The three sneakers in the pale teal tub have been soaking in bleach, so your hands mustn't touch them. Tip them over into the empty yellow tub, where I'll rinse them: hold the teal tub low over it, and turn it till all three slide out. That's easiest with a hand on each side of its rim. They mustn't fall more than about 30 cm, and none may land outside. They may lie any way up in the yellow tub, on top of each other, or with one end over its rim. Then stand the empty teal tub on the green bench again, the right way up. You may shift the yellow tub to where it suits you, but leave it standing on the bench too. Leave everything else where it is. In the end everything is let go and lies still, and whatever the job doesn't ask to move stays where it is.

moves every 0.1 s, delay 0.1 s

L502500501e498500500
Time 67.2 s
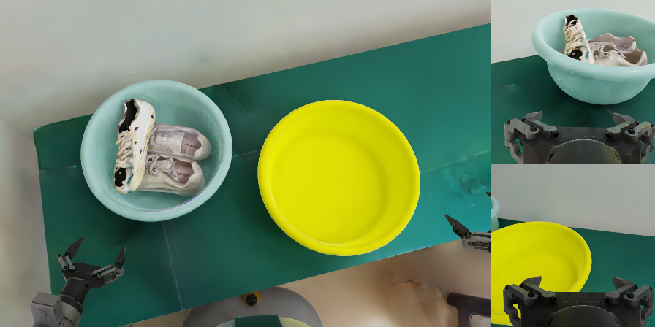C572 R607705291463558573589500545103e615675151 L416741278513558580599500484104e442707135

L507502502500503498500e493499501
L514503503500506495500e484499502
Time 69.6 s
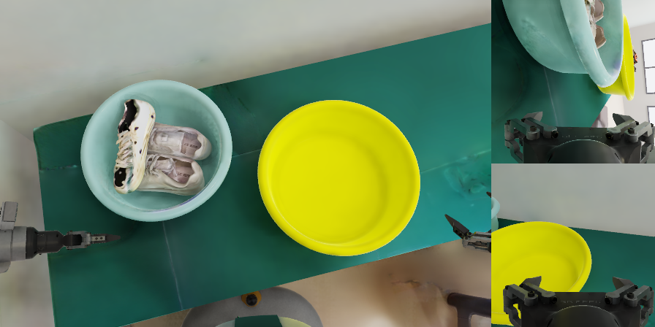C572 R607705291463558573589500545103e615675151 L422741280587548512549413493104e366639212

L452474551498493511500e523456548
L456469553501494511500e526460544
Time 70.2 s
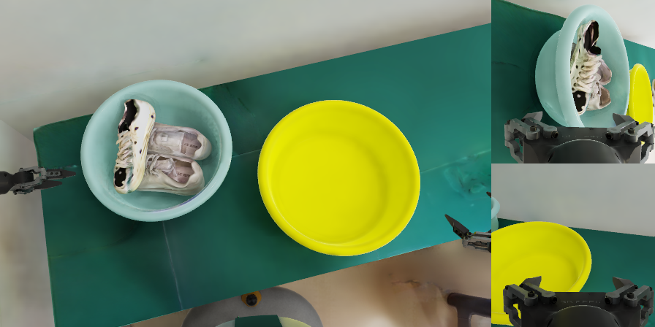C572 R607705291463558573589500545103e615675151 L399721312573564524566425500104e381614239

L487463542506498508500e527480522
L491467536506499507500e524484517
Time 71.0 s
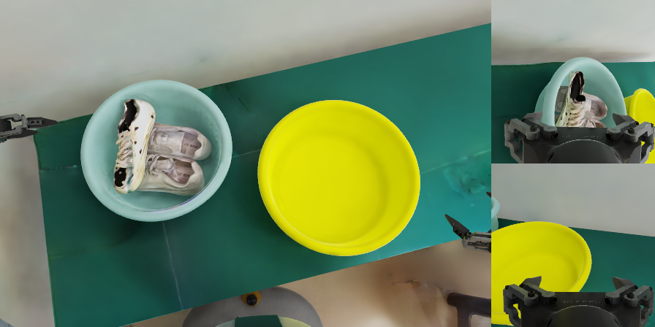C572 R607705291463558573589500545103e615675151 L394702333564569533575434494104e395605250

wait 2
R500500502500499499500e502500502
R498501507500498497500e507498506
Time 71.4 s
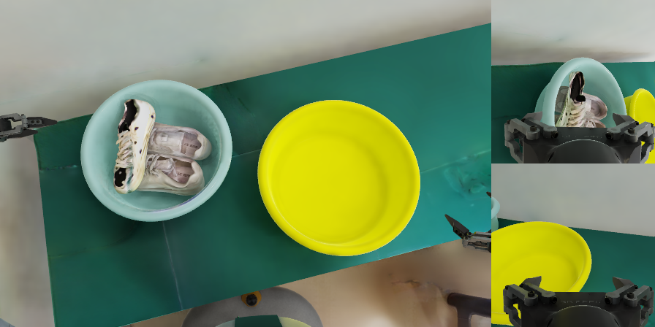C572 R607705291463558572589500545103e616675151 L394702333564569533575434494104e395605250

R496502515501495494500e514496513
R493503523502492491500e521494521
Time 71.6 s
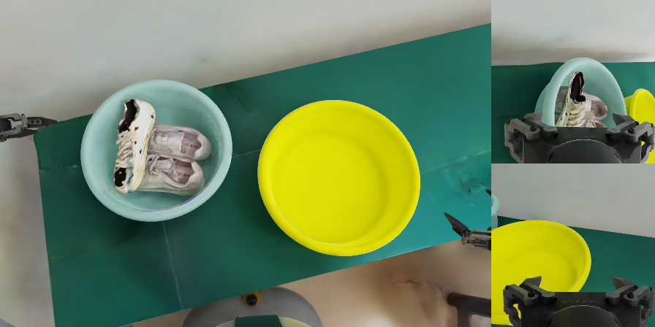C572 R607705293464559572588498547103e618674153 L394702333564569533575434494104e395605250

R491503530503490488500e526491528
R486503536504488485500e530489535
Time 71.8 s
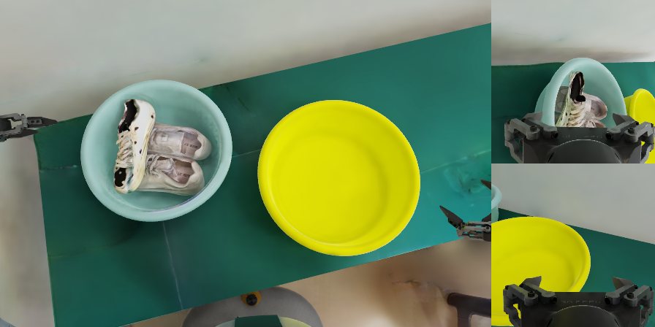C572 R605706298464561571585490552103e622673158 L394702333564569533575434494104e395605250

R481503540504485483500e532486543
R474501544506483482500e532483551
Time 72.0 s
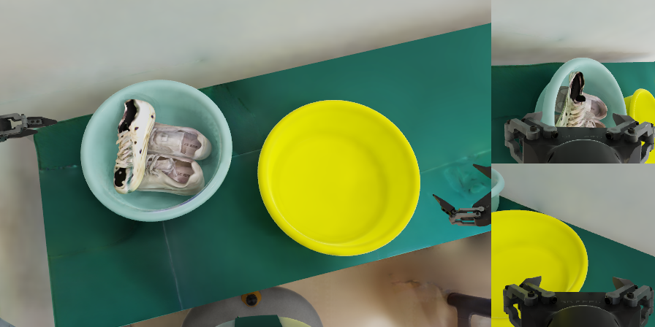C572 R602707306465563569577478560103e629670165 L394702333564569533575434494104e395605250

R468500548507481481500e530480557
R460500549508478479500e527477564
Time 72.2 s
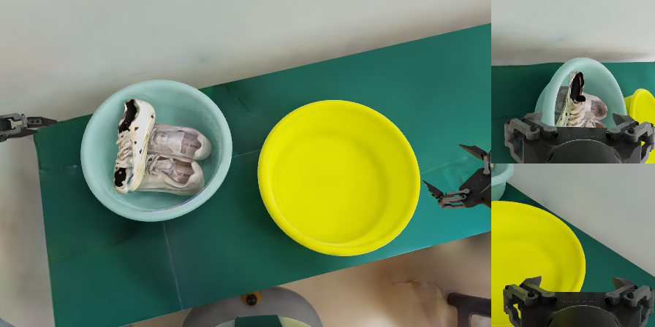C572 R597707315465565568565465567103e635666176 L394702333564569533575434494104e395605250

R452497549510476479500e522474569
R443498546511475479500e516472571
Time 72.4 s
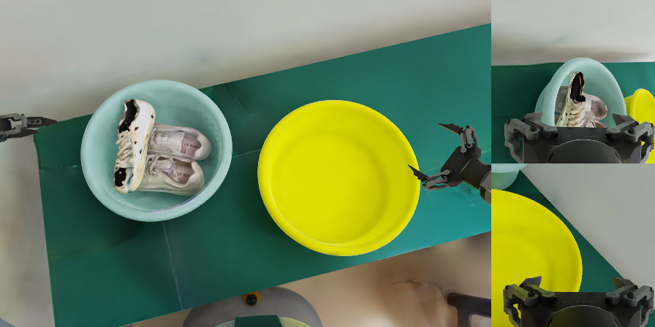C572 R588707326464566566547451574103e640661190 L394702333564569533575434494104e395605250

R436499542511474479500e509470574
R428500535512472480500e501468576
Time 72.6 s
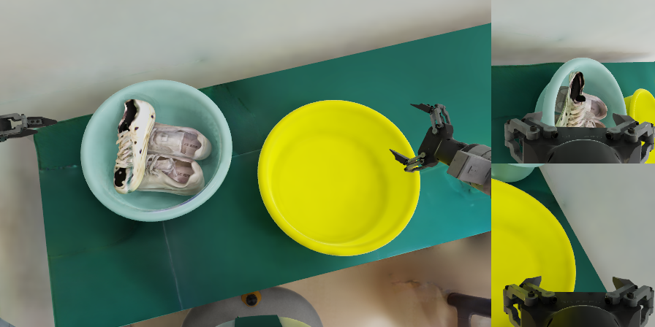C572 R577707335462566565524439576103e643655205 L394702333564569533575434494104e395605250

R423503528512470481500e493468575
R419506518511469481500e485467574
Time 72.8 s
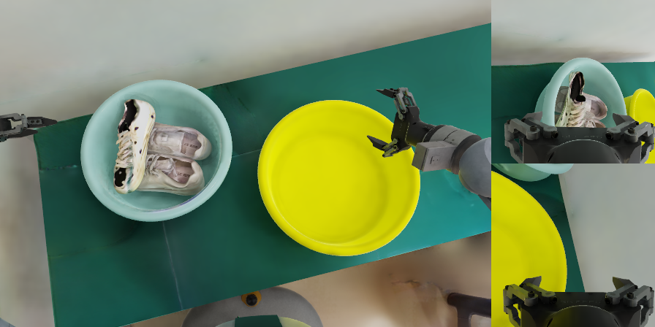C572 R561707342458566563498430572103e642648221 L394702333564569533575434494104e395605250

R420506511512469482500e478467570
R419509502511469484500e472469565
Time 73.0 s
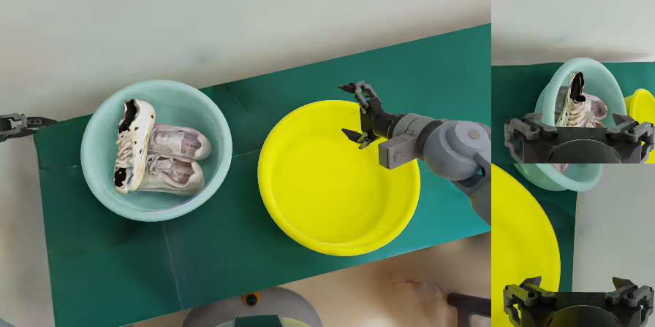C572 R544708346453566558473426562103e639642236 L394702333564569533575434494104e395605250

R424515493509470485500e467471560
R429516487509471486500e463473554
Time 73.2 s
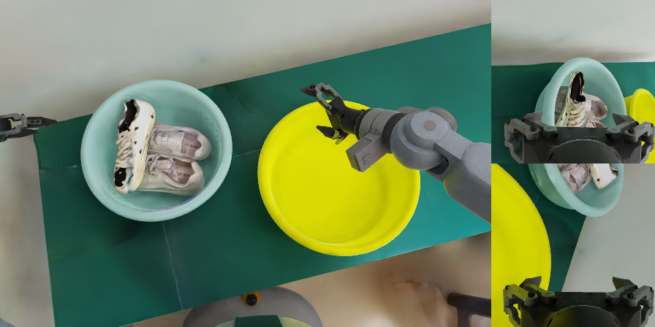C572 R528710345448568552452426547103e632635249 L394702333564569533575434494104e395605250

R437519483508473487500e462476547
R445519479506475488500e462479540
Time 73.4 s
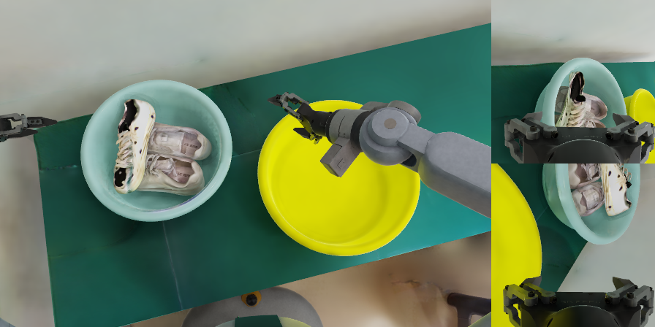C572 R513714342444570545436429531103e625630259 L394702333564569533575434494104e395605250

R455518478505478490500e464482533
R464516480504481491500e468485526
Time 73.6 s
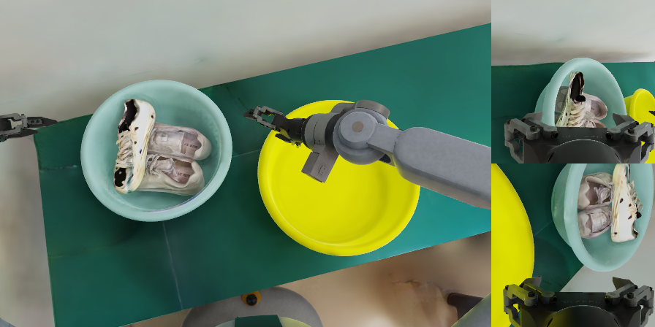C572 R502717338443572538427434515103e617626267 L394702333564569533575434494104e395605250

R473515483503485493500e473488520
R481510488503490495500e480491513
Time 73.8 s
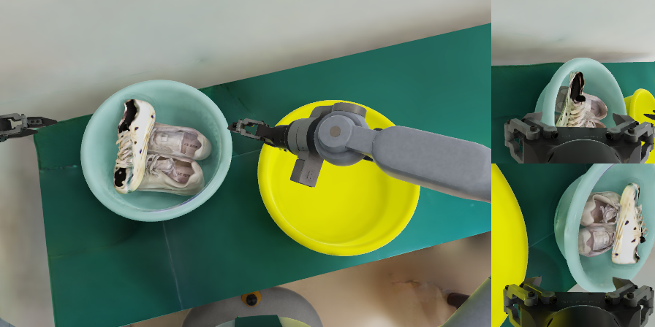C572 R495721334442575533422438504103e611623272 L394702333564569533575434494104e395605250

R491507493501494497500e489495507
R496502497e496498503
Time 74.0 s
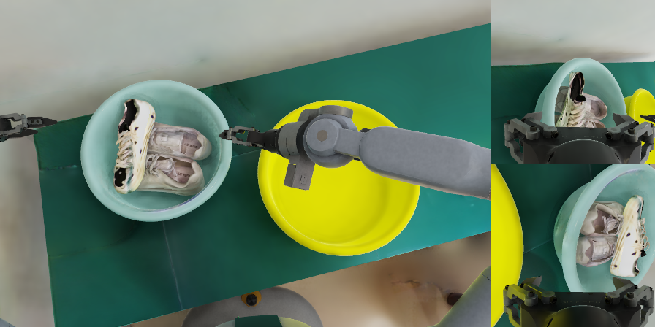C572 R492723331442576530420440498103e607622275 L394702333564569533575434494104e395605250

hold
hold
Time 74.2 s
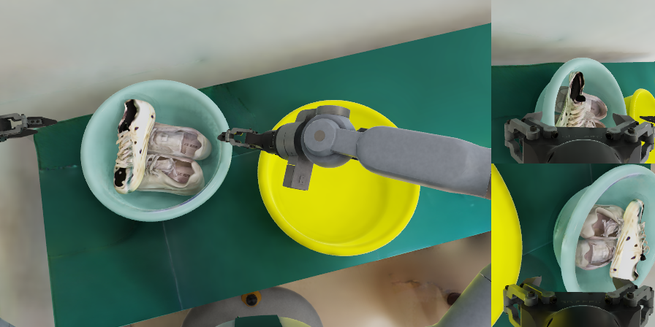C572 R492723331442576529420441497103e606621275 L394702333564569533575434494104e395605250

hold
hold
R498505502501500500460 L503515501500500500460
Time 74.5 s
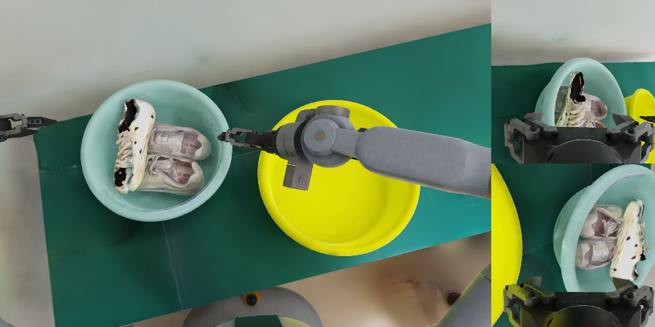C572 R492723331442576529420441497103e606621275 L394702333564569533575434494104e395605250

R496510503501500500460 L506529502500500500460
R496513501499500500467 L507533500499499500466
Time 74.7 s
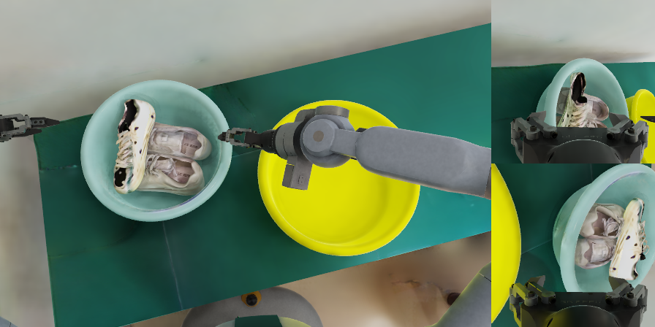C572 R491724332442576530420441496084e605622276 L394705334564569534575434493084e395606251

R496514501499500500486 L507533500499499500485
R496514503 L509535501499500500495
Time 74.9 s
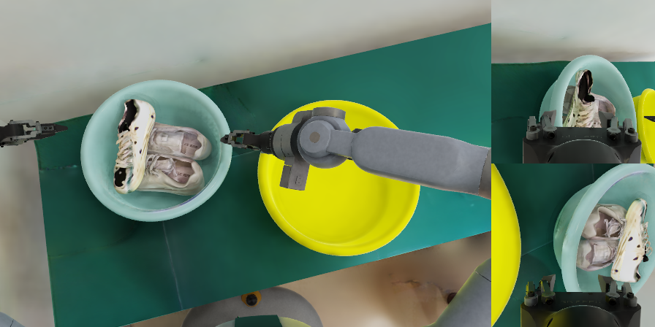C572 R490726332442576530420441496063e604623277 L395712334563570534575435494063e394609253

R496514502 L508534500
R496513502 L507533500
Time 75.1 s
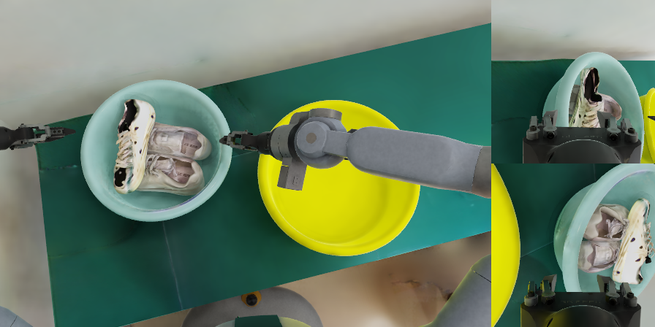C572 R489729332442576529420441496061e603624279 L397719335563570533576435494061e394612255

R496512502 L506531501
R497512502 L505528501
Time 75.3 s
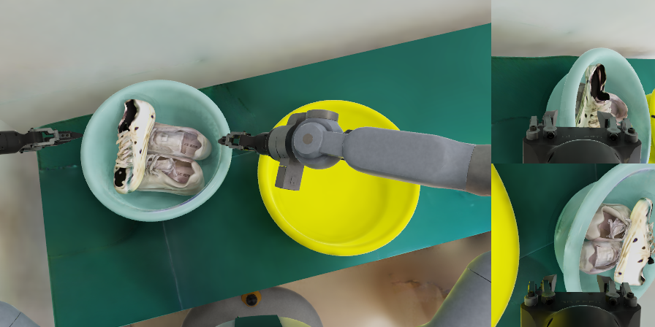C572 R488731333442576529420440496061e601625280 L399725335563570533575434494061e393616257

R498508502 L503518501
R495510502500501500489 L506513503500500500489
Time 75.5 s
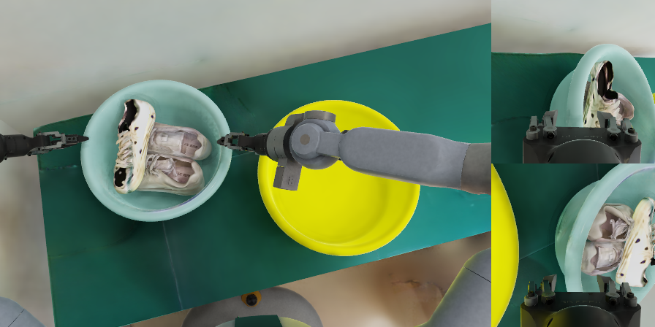C572 R487733333442576529420441496061e600626281 L400730335563570533575434494061e393619259

R493512504500501500489 L508510505500500500489
R492512502500500500492 L509510504500500500492
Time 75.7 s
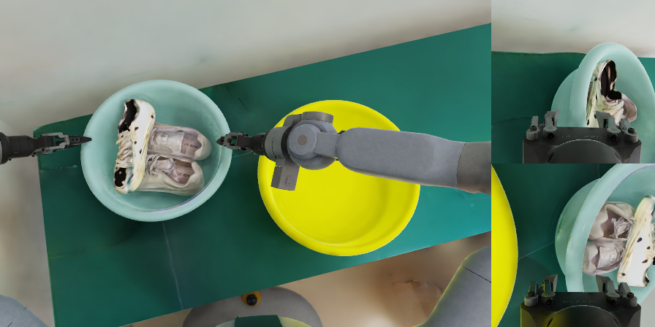C572 R486735334442576530420441496055e599627282 L401733336563570533575434495055e393620259

R494509504 L507508503
R495507503 L506507501
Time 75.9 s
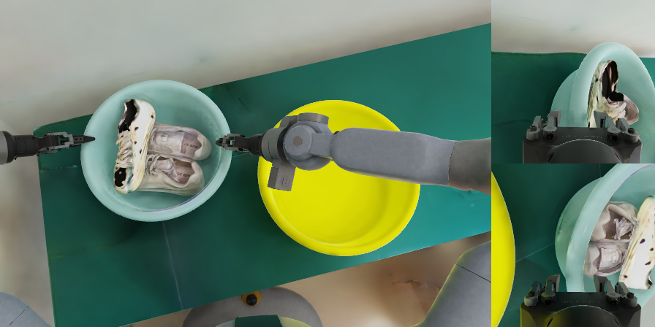C572 R485737334442576530420441496050e597628283 L402734337563570533575434494050e394621260

R496506502 L506505501
R496504502 L505504502
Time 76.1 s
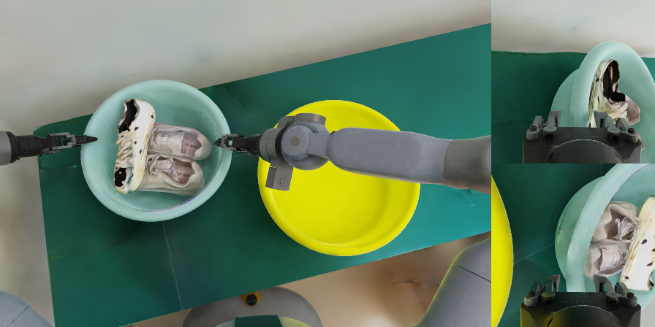C572 R484738335443576530420441496050e596629284 L403735337563570533575434494050e394622261

R496504501 L505505501
R496504502 L504505501
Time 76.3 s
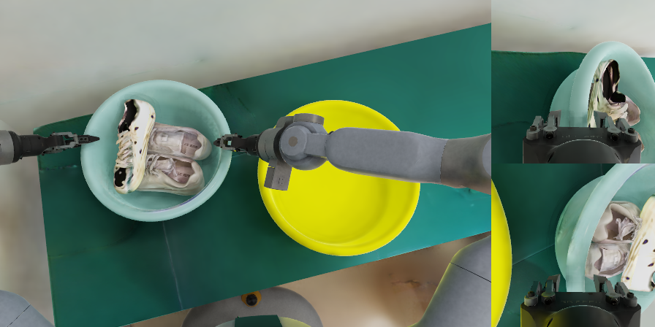C572 R484739335443576530419441496050e595629285 L404736338563570533575434494050e394622261

R497505502 L504504501
R497503502 L503503501
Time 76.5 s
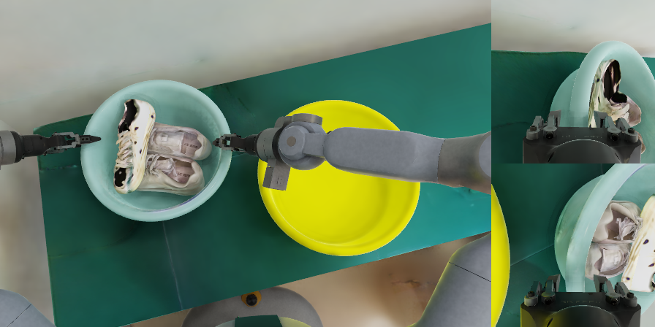C572 R483740335443576530420441496050e595630285 L405737338563570533575434494050e394622262

R498501501500500500460 L502502500500500500460
R499500500500500500460 L501501500500500500460
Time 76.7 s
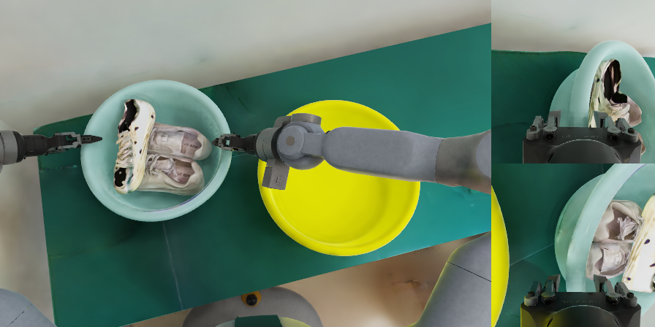C572 R483740336443576530419441496045e594630286 L405737338563570533575434494045e394623262

R500500499499500500461 L501501500500500500461
R499500499499500500473 L500501499500500500473
